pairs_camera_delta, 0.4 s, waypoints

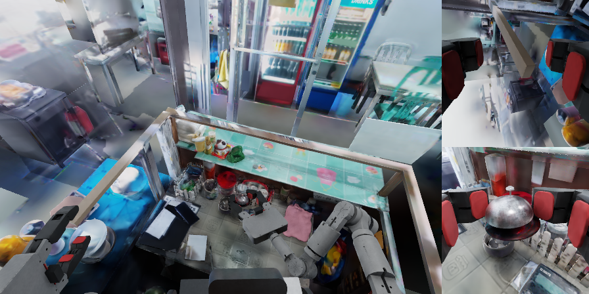R 111 254 1197, -37 -43 82, 92 -26 28, 33. L -468 257 726, -5 -41 91, 0 91 41, 106. Camera 1241, 1 -70 -71

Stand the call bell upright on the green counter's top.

R: position x=+53 y=-109 z=-38 rotation rx=+1.3 ry=+11.0 rz=+11.5 grip=-10 | L: rotation rx=-0.1 ry=+0.0 rz=+0.0
